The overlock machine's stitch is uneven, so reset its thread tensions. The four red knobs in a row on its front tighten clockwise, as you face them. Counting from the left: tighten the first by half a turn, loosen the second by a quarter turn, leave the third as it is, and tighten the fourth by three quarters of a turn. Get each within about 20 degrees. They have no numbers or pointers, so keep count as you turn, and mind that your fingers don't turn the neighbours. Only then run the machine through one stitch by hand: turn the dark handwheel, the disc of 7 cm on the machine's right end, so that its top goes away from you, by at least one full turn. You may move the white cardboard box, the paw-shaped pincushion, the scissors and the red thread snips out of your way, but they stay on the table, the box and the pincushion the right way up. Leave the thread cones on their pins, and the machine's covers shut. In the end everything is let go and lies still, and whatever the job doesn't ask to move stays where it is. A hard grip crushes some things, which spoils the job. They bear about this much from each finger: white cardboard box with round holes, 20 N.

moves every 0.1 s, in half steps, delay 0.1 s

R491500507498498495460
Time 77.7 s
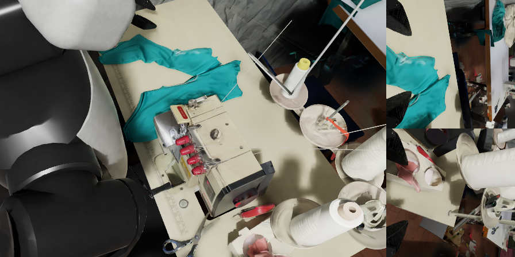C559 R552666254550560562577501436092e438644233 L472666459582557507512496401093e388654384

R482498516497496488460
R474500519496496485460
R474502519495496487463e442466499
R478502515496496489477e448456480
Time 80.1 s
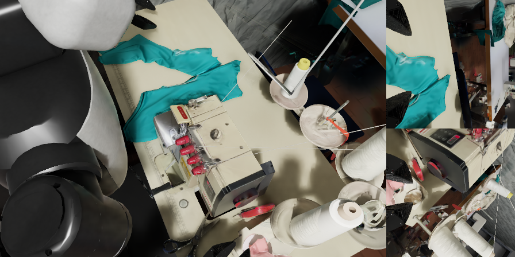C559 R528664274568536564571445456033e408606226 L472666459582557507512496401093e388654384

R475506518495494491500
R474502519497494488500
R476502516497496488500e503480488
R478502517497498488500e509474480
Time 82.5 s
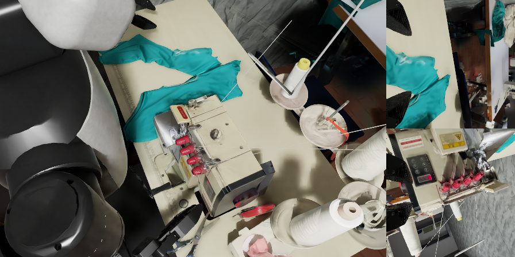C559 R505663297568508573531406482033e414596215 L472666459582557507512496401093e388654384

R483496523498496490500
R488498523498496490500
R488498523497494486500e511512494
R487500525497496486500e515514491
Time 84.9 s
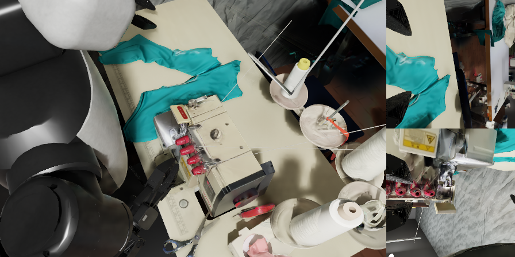C559 R491663324554490584484401499033e420611216 L472666459582557507512496401093e388654384

R497500512e511508496
R497500512e511508494
R494500513498498499500
R495500511
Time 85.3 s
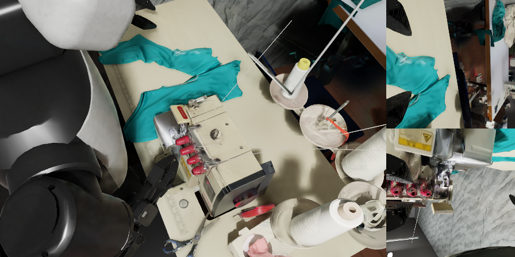C559 R490663326554490584483401499033e421613216 L472666459582557507512496401093e388654384

R498498510
R499498508
R499498508
R499500508e511510496
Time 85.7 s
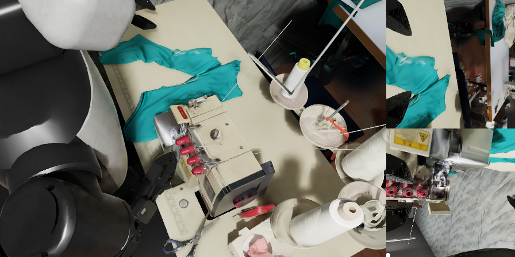C559 R489663328553490584483402499033e421613216 L472666459582557507512496401093e388654384

R499500508e513510495
R496500509501498498500
R496500509
R497500507
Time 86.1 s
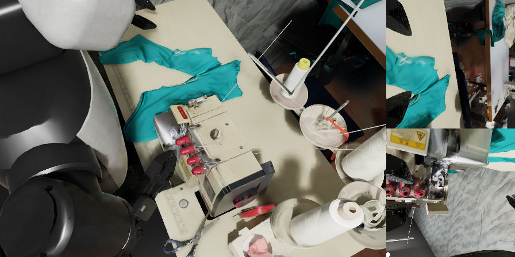C559 R489663329553490584482402499033e422614216 L472666459582557507512496401093e388654384

R497500507
R499500508
R499500508
R500500504
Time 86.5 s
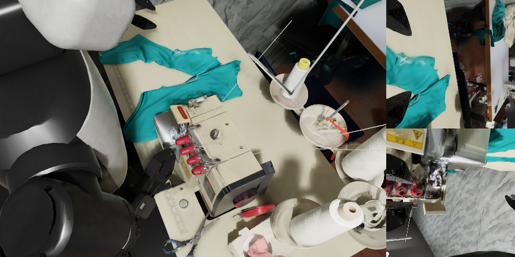C559 R488663330553489584482402499033e422615216 L472666459582557507512496401093e388654384

Re508504497
Re509504495
hold
hold
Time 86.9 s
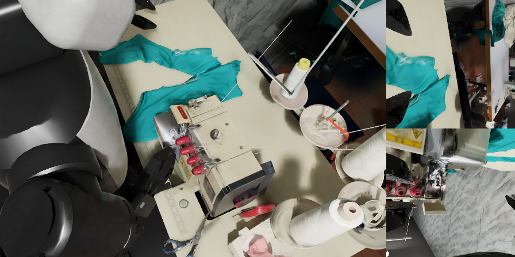C559 R488663331553489584482402499033e422616216 L472666459582557507512496401093e388654384

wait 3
R502500505494500498500
R506498511490500493500
R506492511490500493500
R507494509491500496500
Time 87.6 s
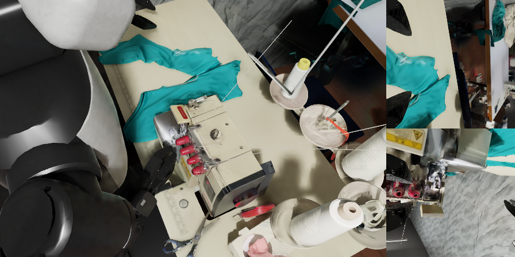C559 R489663332552493585479402504033e422616216 L472666459582557507512496401093e388654384

R505494509491500496500
R504494511493500495500
R505494509495500496500
R506496507494500498500e509502493
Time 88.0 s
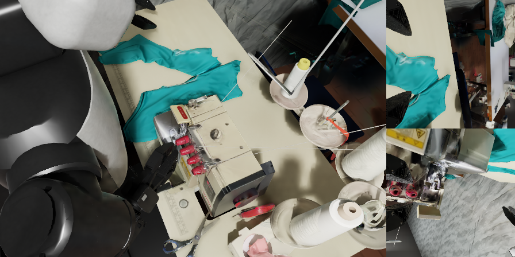C559 R490663334552496585476403510033e422615216 L472666459582557507512496401093e388654384

R506494507493500497500e509502493
R501494509493498495500
R503494508495500496500
R504494506495500496500
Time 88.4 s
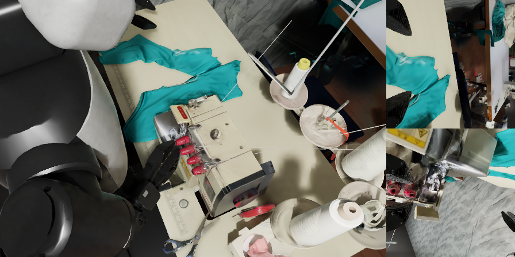C559 R490663335552500586474405515033e423616216 L472666459582557507512496401093e388654384

R504494506
R504494506496500498500
R504496506494500498500
R503494508495500496500
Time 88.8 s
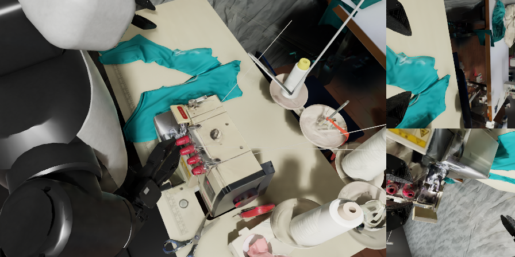C559 R491663336552502586473406519033e423616216 L472666459582557507512496401093e388654384

R503496508494500498500
R505494509494500498500
R504494506
R501496503e509504495
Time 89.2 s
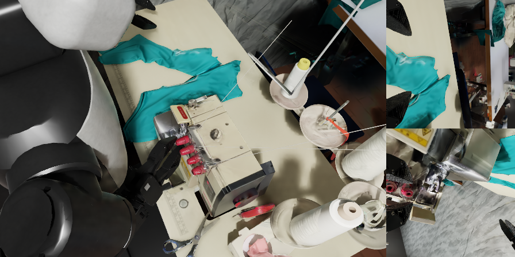C559 R492663338552505586471407522033e422616216 L472666459582557507512496401093e388654384

Re509502495
hold
hold
hold
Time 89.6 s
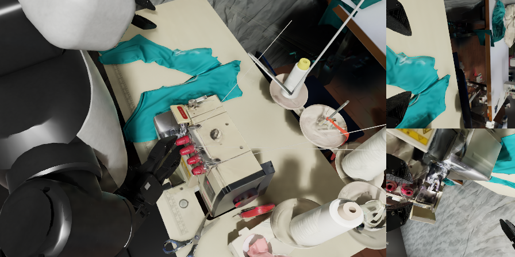C559 R492662338552504585471407522033e423616216 L472666459582557507512496401093e388654384

R500500500498500499476
R500500500498500499476
R500498500500500500482
R500496500501500498494
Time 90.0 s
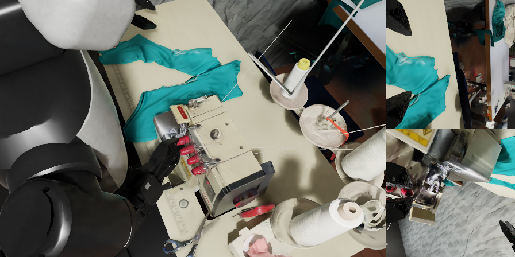C559 R492663338552505585471407523015e423617216 L472666459582557507512496401093e388654384

R500496500501500498494
R500496500501500498494
R499498502509500504490
R499500502517500507490
R499500502526500511490
R499500502533500514490
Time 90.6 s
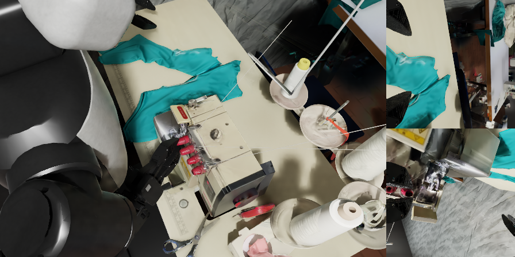C559 R492662338552498586476404512015e424619217 L472666459582557507512496401093e388654384

R499500502537500516490
R499500502538500514490
R499500502536500513490
R499502502535500515490
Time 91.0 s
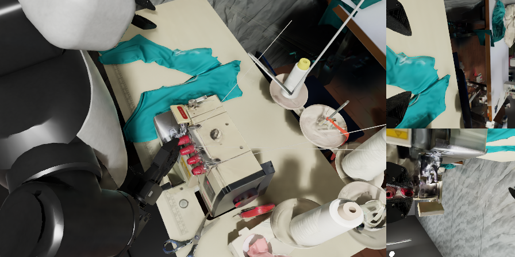C559 R492662338553481582487402485015e427625220 L472666459582557507512496401093e388654384

R499500502537500516490e524536515
R499500502535500515490e526536515
R498500504535498515490
R498500504537498516490
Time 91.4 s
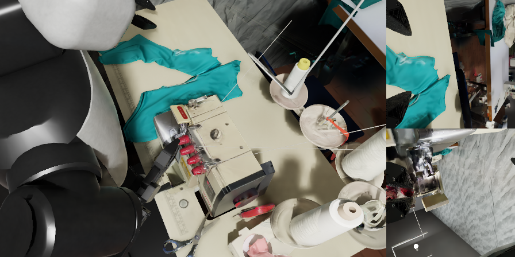C559 R492661338556466575499409459015e430632223 L472666459582557507512496401093e388654384

R499500502537500516490
R499500502535500515490
R500500500528500512490
R501498498520500509490e522520509
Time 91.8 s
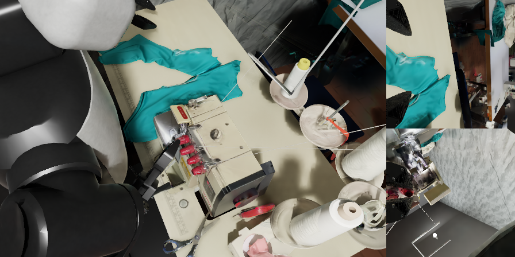C559 R492661338561455565508422438015e433638228 L472666459582557507512496401093e388654384

R500498500511500505490e519512502
hold
hold
hold
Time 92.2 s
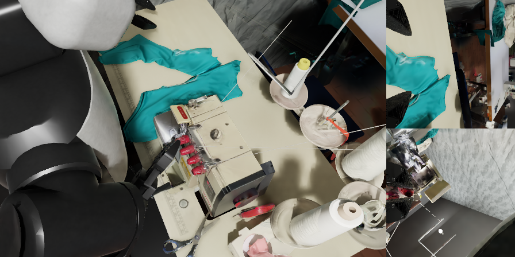C559 R492661338562453563510425435015e435640229 L472666459582557507512496401093e388654384

hold
R500500500500500500518
R500500500500500500518
R500500500500500500515
R499502502500500500506
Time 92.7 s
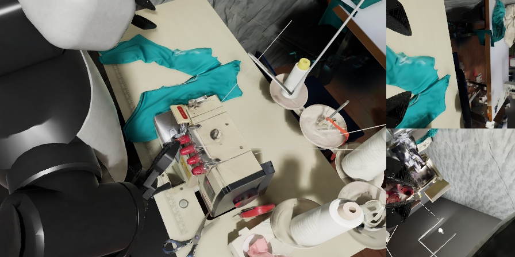C559 R492661338562453563510425434030e435640229 L472666459582557507512496401093e388654384

R502502501
R502502501
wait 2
R499498497485500494500
R497498497472500488500
R497496492469500487500
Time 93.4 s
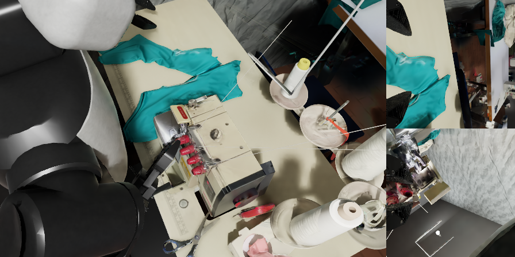C559 R492661338560457568506418442031e435638227 L472666459582557507512496401093e388654384

R496498494469500487500
R497498497468500484500
R499498497468500484500
R499496497469500487500
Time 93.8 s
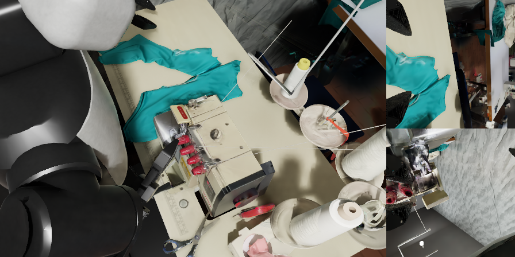C559 R492661338555468577497407464031e433632221 L472666459582557507512496401093e388654384

R499496497469500487500
R499498497470500485500
R499498497470500485500
R499498497469500487500
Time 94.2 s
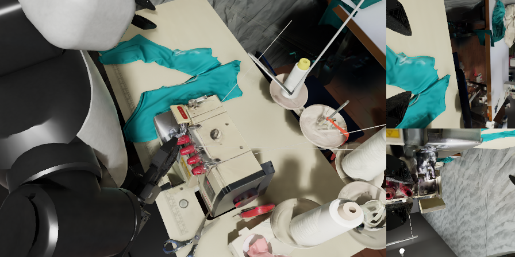C559 R491661338553479582488402483031e432627217 L472666459582557507512496401093e388654384

R499496497469500487500
R501496498470500485500
R503498499468500484500
R504500500467500486500
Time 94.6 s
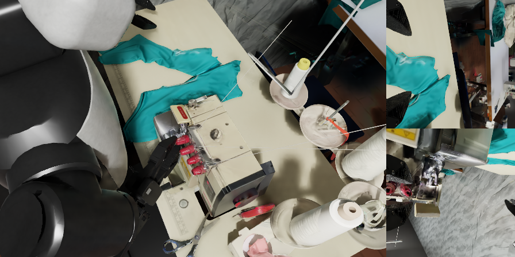C559 R491662338551494586477403507031e430622214 L472666459582557507512496401093e388654384

R504500500469500487500
R503498499484500491500
hold
hold
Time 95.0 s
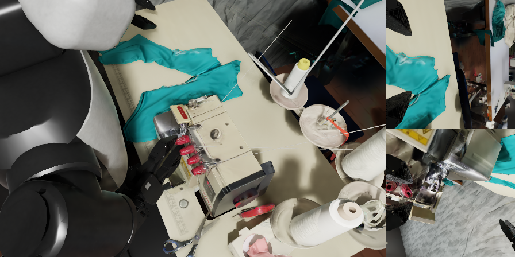C559 R492662338551504586470407522031e430619212 L472666459582557507512496401093e388654384

hold
hold
R498500499500500500477
R498500499500500500477
R500500500500500500483
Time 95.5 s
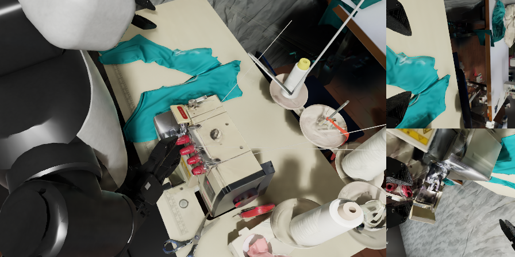C559 R492662338551505586470407523020e430618212 L472666459582557507512496401093e388654384

R500498500500500500490
R500498500500500500490
R500498500500500500490
R500500500509500504490
R500502500517500507490
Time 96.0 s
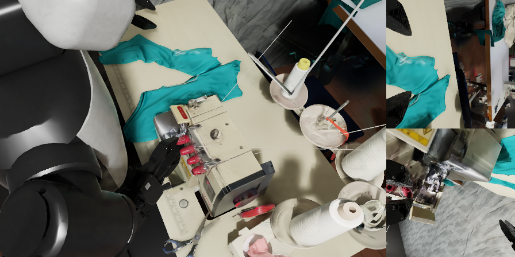C559 R492662338551504586471407522020e430619212 L472666459582557507512496401093e388654384

R499502502526500511490
R499502502533500514490
R499502502537500516490
R499502502537500516490
